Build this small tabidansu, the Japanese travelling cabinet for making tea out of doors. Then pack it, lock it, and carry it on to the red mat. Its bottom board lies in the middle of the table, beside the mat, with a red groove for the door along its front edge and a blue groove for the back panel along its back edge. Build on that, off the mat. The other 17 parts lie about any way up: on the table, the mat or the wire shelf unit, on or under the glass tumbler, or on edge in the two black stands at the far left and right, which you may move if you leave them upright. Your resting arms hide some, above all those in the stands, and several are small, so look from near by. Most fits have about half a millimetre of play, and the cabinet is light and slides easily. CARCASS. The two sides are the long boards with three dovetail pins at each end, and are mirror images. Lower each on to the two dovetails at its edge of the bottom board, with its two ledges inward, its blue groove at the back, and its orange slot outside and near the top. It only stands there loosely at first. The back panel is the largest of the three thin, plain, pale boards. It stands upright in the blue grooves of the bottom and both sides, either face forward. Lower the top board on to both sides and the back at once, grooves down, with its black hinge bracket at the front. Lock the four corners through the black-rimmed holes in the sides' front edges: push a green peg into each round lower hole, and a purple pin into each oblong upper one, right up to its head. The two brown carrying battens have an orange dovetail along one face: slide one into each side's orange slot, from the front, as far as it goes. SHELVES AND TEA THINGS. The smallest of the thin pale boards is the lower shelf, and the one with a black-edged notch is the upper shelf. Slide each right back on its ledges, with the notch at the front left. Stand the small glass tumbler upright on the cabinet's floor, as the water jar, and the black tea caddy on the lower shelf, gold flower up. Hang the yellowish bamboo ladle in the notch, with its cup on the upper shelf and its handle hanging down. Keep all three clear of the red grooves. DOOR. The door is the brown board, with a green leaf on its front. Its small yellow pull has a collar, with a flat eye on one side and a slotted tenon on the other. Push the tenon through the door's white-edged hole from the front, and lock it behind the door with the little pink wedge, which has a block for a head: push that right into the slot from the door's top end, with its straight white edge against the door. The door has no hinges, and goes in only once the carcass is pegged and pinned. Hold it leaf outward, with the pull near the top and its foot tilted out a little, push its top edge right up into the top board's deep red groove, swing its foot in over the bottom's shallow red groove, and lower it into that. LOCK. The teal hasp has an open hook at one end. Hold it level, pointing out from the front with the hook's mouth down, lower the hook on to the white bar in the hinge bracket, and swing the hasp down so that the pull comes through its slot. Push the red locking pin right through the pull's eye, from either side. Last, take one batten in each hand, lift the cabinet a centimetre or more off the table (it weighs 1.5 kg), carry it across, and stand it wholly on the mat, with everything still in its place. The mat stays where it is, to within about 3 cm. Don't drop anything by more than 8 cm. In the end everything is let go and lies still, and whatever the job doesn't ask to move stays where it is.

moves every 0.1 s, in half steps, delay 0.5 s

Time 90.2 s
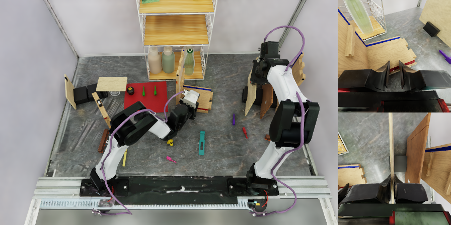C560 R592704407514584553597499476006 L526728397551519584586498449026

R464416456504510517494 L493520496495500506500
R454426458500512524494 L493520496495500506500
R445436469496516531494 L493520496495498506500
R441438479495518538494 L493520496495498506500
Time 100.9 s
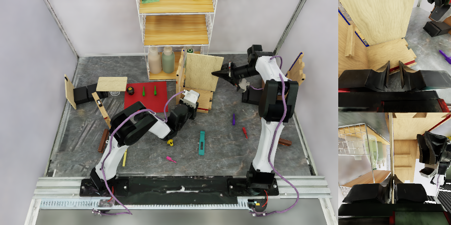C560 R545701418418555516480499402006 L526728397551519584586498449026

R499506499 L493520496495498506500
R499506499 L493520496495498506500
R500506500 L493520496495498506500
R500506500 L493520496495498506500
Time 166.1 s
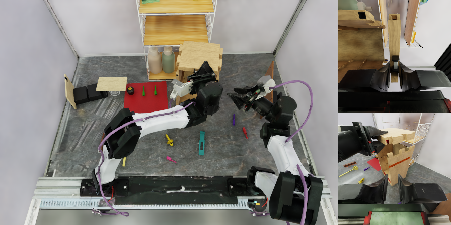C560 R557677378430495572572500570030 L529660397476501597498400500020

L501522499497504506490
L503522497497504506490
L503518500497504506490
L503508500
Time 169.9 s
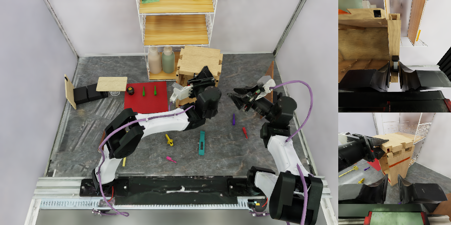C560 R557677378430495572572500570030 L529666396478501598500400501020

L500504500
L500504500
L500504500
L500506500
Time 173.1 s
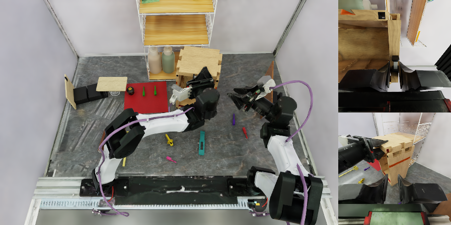C560 R557677378430495572572500570030 L529667396478500598497400500020

L501512501
L499496499
L497480497
L497480497
L497484497
L497488497
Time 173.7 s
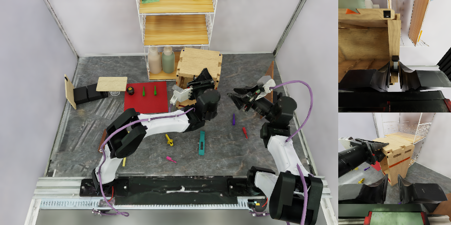C560 R557677378430495572572500570030 L529671397478501598501400501020

L499492499
L499496499
L499500499
L499504499
L499506499
L500508500500498500490
L500508500
L500508500
L503508500
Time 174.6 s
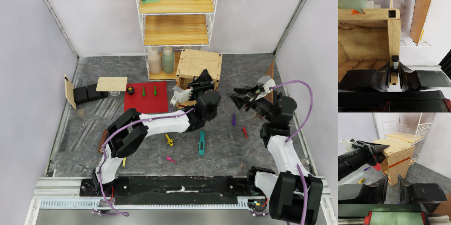C560 R557677378430495572572500570030 L529671397478501598500400501020

L503508500
L503508500
L503506500
L501506501
L501506501
L501506501
L501506501
L500506500
L500506500
L500506500
L499506501500500500540
L499504501500500500540
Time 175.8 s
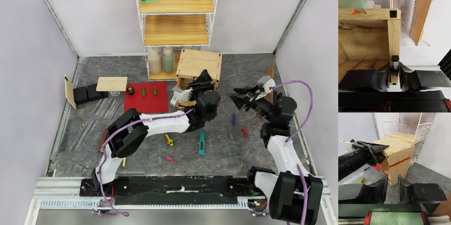C560 R557677378430495572572500570030 L529671397478501598500400501020

L500504500500500500538
L497490497501502499505
L496480496
L494480497
L496478496
L497478497503500494500
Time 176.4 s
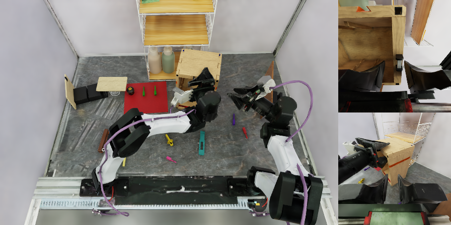C560 R557677378430495572572500570030 L530675397477502597502400502059

L500476492503502494500
L499476489503500494500
L502478477
L503486470
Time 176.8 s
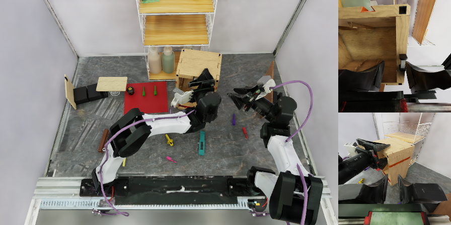C560 R557677378430495572572500570030 L530676397477502597503400503061

L508492459
L509494451
L509492451
L505492456
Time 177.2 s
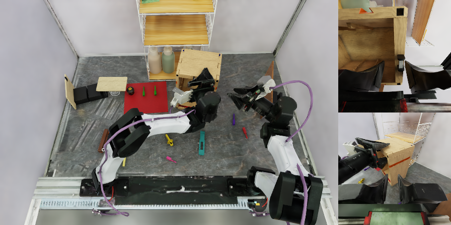C560 R557677378430495572572500570030 L529674397477501597501400502061

L502490462
L500492467
L497492473
L497490476503498494500
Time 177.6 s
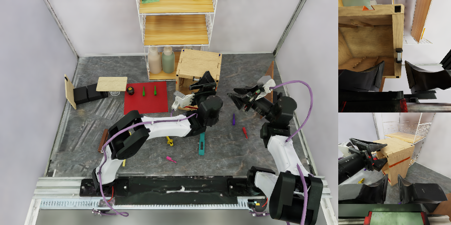C560 R557677378430495572572500570030 L531674391478501598503400502061

L499492477
L500490476
L502492474
L502492480
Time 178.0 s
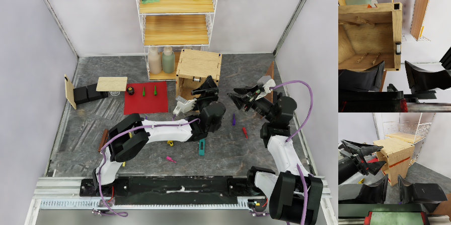C560 R557677378430495572572500570030 L532674386478501598503400502061

L499492486
L498492493
L497492494
L497492494
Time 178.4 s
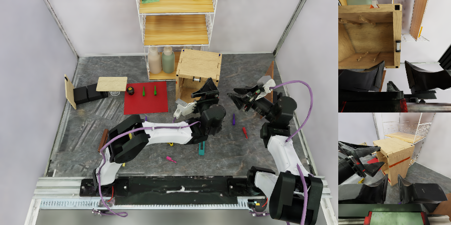C560 R557677378430495572572500570030 L532674383478501598501400501061

L497494494
L500494494
L501498496
hold
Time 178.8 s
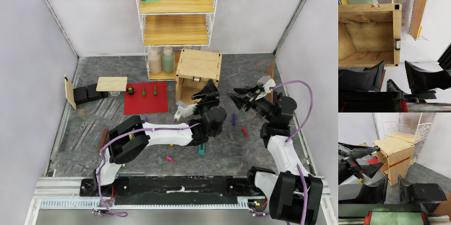C560 R557677378430495572572500570030 L532673382478501597501400501061

hold
hold
hold
R500496506500500500540 L494502497499500501475
R502492510500502500540 L487504496499500504475
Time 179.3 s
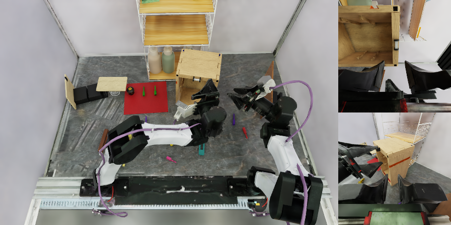C560 R557677378430495572572500570030 L532672382477501597500400501061

R501476525496506502529 L467512492496502510482
R503460538493510502500 L450516487495504514500
R503442554490514502500 L433520485494506519500
R502436561487516502500 L426520484492508520500
R503452557486516501500 L434520489494508519500
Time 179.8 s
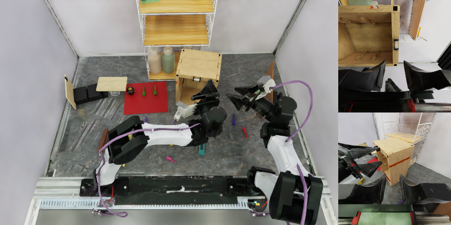C560 R557677378430495572572500570068 L532672381477501597501400501037

R501462555482518499500 L436524490492510520500
R497468554479518500500 L435532495491510524500
R494464551480516498500 L431536499491510527500
R487464553480516495500 L427538506490510532500
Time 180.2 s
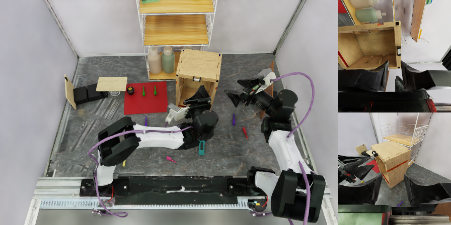C560 R556669384433496574574502567070 L521675378478502598510401504036

R483472552477516493500 L427540509489510533500
R481478545477516493500 L438538511490510532500
R470486545475516488500 L440542516488512535500
R460492544472516486500 L441550520486514542500
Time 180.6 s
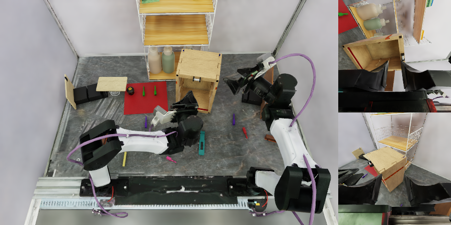C560 R555662392437501578578507563070 L510679374481503598521402507036

R465496536477512487500 L454544521488514535500
R458504535475514483500 L456548525486514539500
R453512533472516477500 L460550529485516540500
R460506529478514480500 L467546524488514535500
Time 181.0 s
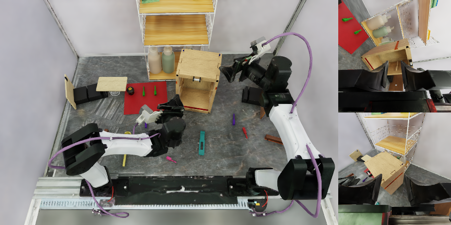C560 R550657399441510580581510558070 L498683374483505598535407511036

R452510526478514477500 L463550529486516539500
R457520523475520472500 L463552532486518542500
R455524526476522470500 L454558539484518548500
R452532524476522470500 L451560545484518550500
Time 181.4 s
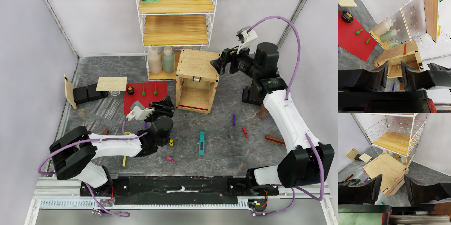C560 R542657405445524580584511554070 L489689377487508599551415514036

R479548511479522476500 L458556546484522550500
R499548510483522480500 L463558547484522550500
R511542499492518488500 L473564554483524552500
R511532497497512494500 L480570558481524553500
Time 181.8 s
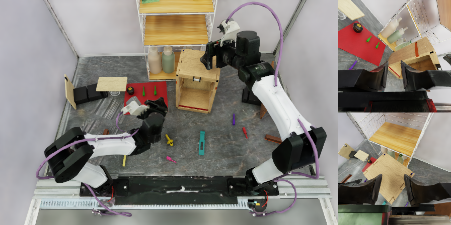C560 R530658409452538579587507549070 L480697381488513598568429518036

R510526492500508500500 L496568570481524553500
R511526488499506499500 L508554583485522549500
R509526490496506499500 L521524573493518531500
R508528488494506497500 L526518572496516526500
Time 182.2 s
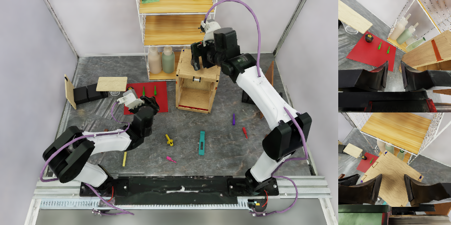C560 R527666410463551578590501543070 L471704388490519598584449518036

R508528488493504496500 L526516570497514524500
R509530487490504496500 L526520575495510523500
R509530487490504496500 L518520560497508519500
R509530487490504496500 L514520547495506514500
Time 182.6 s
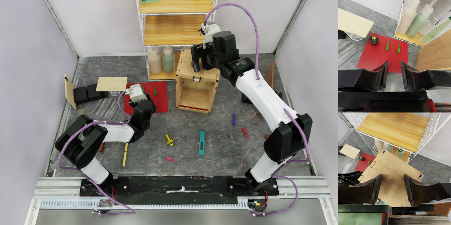C560 R527666410463547580591500542070 L469716397492528596596476515036

R509530487490504496500 L511518542496506513500
R508530488488504495500 L512520543495504512500
R509530487488504495500 L509520541495504509500
R508530488488504495500 L507520536495502509500
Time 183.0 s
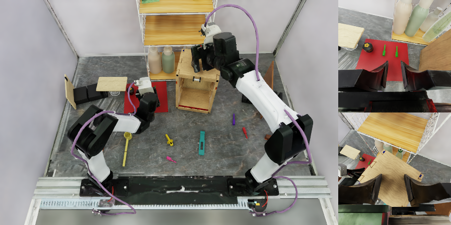C560 R527666410463546581591500541070 L473718405493529596599488510036

R508530488488504495500 L506518532496502507500
R507530490488502495500 L506518532496502504500
R507528490490502496500 L504518531496502504500
R505526491490500496500 L504518531
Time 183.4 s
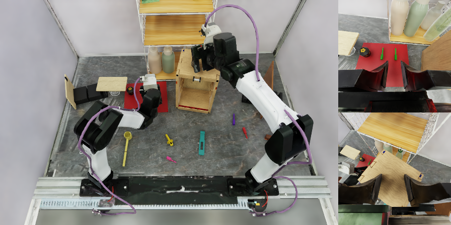C560 R527666410463546581591500541070 L475719409494530595600495508036

R505526491490500496500 L503516527
R502526491490500496500 L501514523
R501526493490500496500 L501512520
R502526491490500496500 L501510520
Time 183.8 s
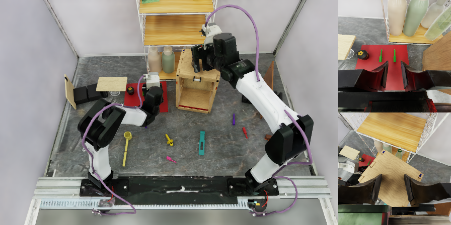C560 R527666410464546581592500540070 L476720411494531595600499507036

R501524493490500496500 L501510520
R501524493493500496500 L499510518
R502524491490500496500 L499510516
R502524491490500496500 L500504508
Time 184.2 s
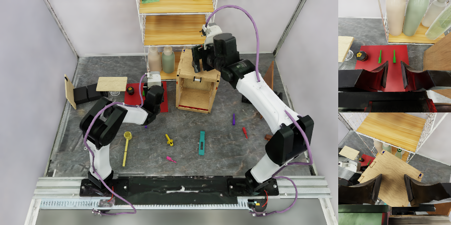C560 R528666410465546582592500539070 L477721412494532595600500507036

R501524493490500496500 L503500506
R501524493490500496500 L504498501
R502524491490500496500
R501524493490500496500
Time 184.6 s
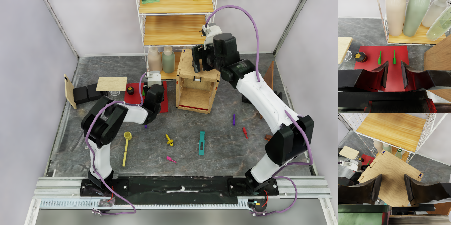C560 R528666410465546582592500539070 L476722414493532594600500507036

R501524493490500496500
R501524493490500496500 L500508503
R502524491490500496500 L499514507501498501500
R501524493490500496500 L498526511
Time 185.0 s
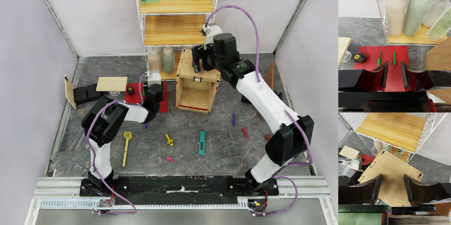C560 R528666410465546582592500539070 L476723415494532594600500506036

R501524493490500496500 L497526516
R501524493490500496500 L495518517
R502524491490500496500 L495510517506498497500
R501524493490500496500 L499502516507498495500
R501524493490500496500 L502500515507500495500
R501524493490500496500 L502504513506500497500
R502524491491500495500 L501500511506500497500
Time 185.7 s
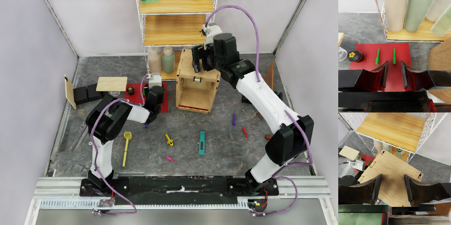C560 R528666410465546582592500539070 L476729415493535594600502507036

R501524493490500496500 L501502511
R502524491490500496500 L501502511
R501524493490500496500 L499504510
R501524493490500496500 L497504506
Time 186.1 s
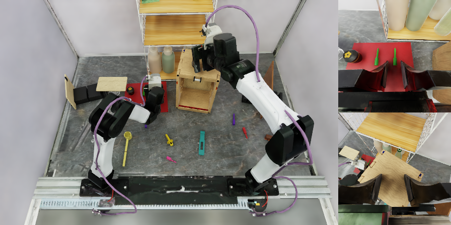C560 R528666410465546582592500539070 L476732417493534594600501507036

R501524493490500496500 L496504502
R501524493490500496500 L497504500
R501524493490500496500 L497504500
R501524493490500496500 L497504500
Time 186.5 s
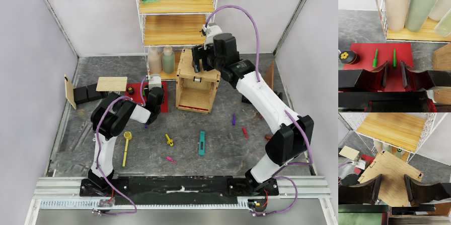C560 R528666410465546582592500539070 L476732418493532594600500507036

R501524493490500496500 L496504499
R501524493490500496500 L497504497
R501524493490500496500 L497504497
R501524493490500496500 L497504497
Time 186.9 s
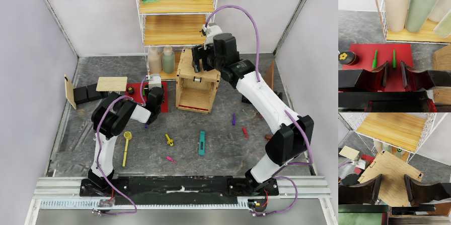C560 R528666410465546582592500539070 L476732418493532595600499508036

R501524493490500496500 L497504497
R501524493490500496500 L497504497
R501524493490500496500 L497504497
R502524491490500496500 L499504499
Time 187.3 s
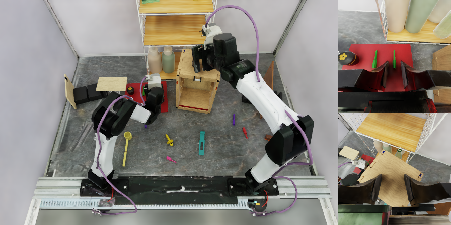C560 R528666410465546582592500539070 L476732419493531595600499508036

R501524493490500496500 L500504497499500501463
R501524493490500496500 L500504497499500501463
R501524493490500496500 L500504497499500501478
R501524493491500495500 L500502497499500501490
R501524493490500496500 L501504496499500501490
R501524493490500496500 L500502497499500501490
R501524493490498496500 L500502497
R501524493490498496500 L500502497
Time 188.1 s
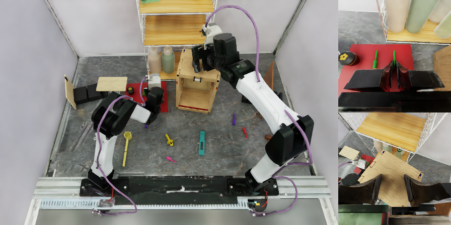C560 R528666410465546582592500539070 L476732419493531595600499508010

R501524493490498496500 L500502497
R502524491490498496500 L500502497
R501524493490498496500 L500502497
R501524493490498496500 L500502497
R501524493490498496500 L500502497
R501524493490498496500 L500502497
R501524493491498498500
R501524493490498496500
R501524493490498496500 L497502497
R501524493490498496500
R501524493490498496500 L497502497
R501524493490498496500 L497498497
R501524493490498496500 L497492497
R501524493490498496500 L494480486
R501524493490498496500 L489470476
R501524493490498496500 L483462450497504500490
R501524493490498496500 L481454434
R501524493490498496500 L495452422504508496490
R501524493490498496500 L513452423507510493490
R501524493490498496500 L525452436511508488490
R501524493490498496500 L541454443512508487490
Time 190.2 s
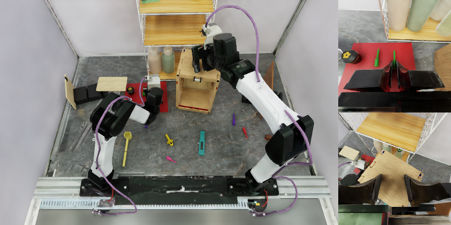C560 R528666410465546582592500539070 L473732415492534594600502508010

R501524493490498496500 L550458445512504487490
R501524493490498496500 L555460445512504487490
R501524493490498496500 L564460447513502485490
R501524493490498496500 L567460453512500484490
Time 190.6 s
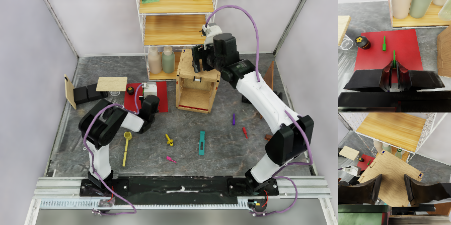C560 R528666410465546582592500539070 L471732400496539592600505502010

R501524493490498496500 L571460454512500484490
R501524493491498498500 L552462472512498484490
R501524493490498496500 L554458476512496484490
R501524493490498496500 L561456477512496481490
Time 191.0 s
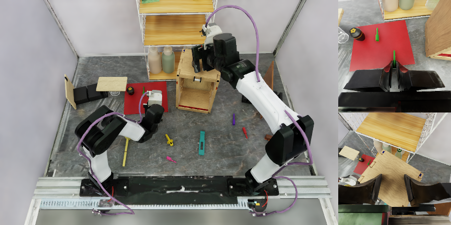C560 R528666410465546582592500539070 L479731389502539592600506495010

R500524492490498496500 L578454468512498481490
R501524493490498496500 L571454478512498481490
R501524493490498496500 L574456481512496481490
R501524493490498496500 L573464482510496482490
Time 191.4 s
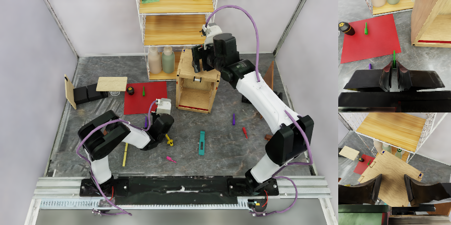C560 R528666410465546582592500539070 L487732381506540592599507490010

R501524493490498496500 L587468476509496484490
R501524493490498496500 L599472474508500485490
R501524493490498496500 L602472479508500485490
R501524493490498496500 L598474487509498487490
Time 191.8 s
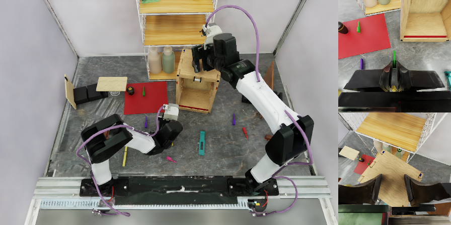C560 R528666410465546582592500539070 L496730374510538592599506487010

R501524493490498496500 L597474494509496487490
R501524493491498498500 L600476497506496487490
R501524493491498498500 L599474501506496487490
R501524493490498496500 L595480508506496487490
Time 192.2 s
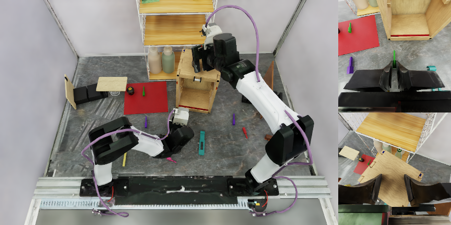C560 R528666410465546582592500539070 L509729369514537592598505483010

R501524493490498496500 L584488511506498487490
R501524493491498495500 L571492514505498488490
R501524493490498496500 L550488510505496488490
R501524493490498496500 L545486513505496488490
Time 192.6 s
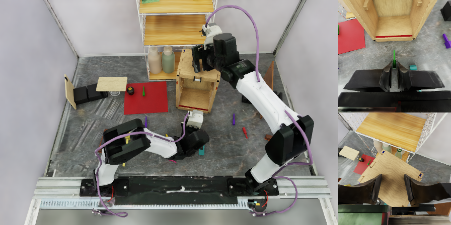C560 R528666410465546582592500539070 L524728367516535592598505481010

R501524493490498496500 L542484514506496487490
R501524493491498498500 L543488515506498487490
R501524493490498496500 L539488514506498487490
R501524493490498496500 L533482514506498487490
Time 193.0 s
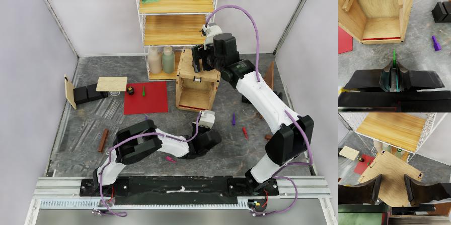C560 R528666410465546582592500539070 L533731369516535592598505481010

R501524493490498496500 L530486514505498486490
R501524493491498498500 L528488517505498486490
R501524493490498496500 L526492519505498486490
R501524493490498496500 L526492516505500486490
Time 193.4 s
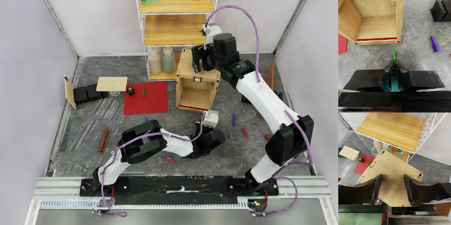C560 R528666410465546582592500539070 L536732370516535592598505481010

R500524492490498496500 L525494514504500487490
R501524493491498495500 L525494514502500489490
R501524493490498496500 L523496513502500489490
R501524493490498496500 L522494512502500489490
